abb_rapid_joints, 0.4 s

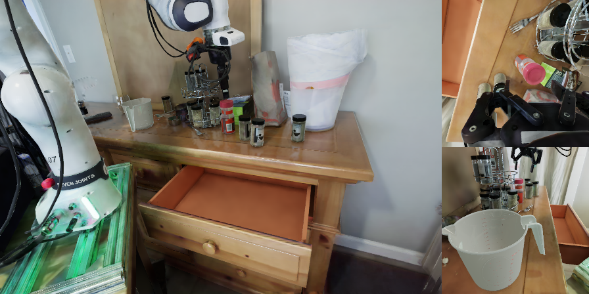R joints 11 -10 5 -139 10 138 28, 483 153 168, 13 16 -98, 32 93 19, 80. Camera 216 -591 348, 26 85 -45, 94 -33 -9
MoveAbsJ [10.9,-9.7,4.5,-139.4,10.2,138.3,28.1], vmax, fine, tool0;
g_MoveTo 79.6;

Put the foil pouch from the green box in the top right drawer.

MoveAbsJ [13.9,10.3,10.1,-114.4,-1.7,129.7,56.3], vmax, fine, tool0;
g_MoveTo 79.8;
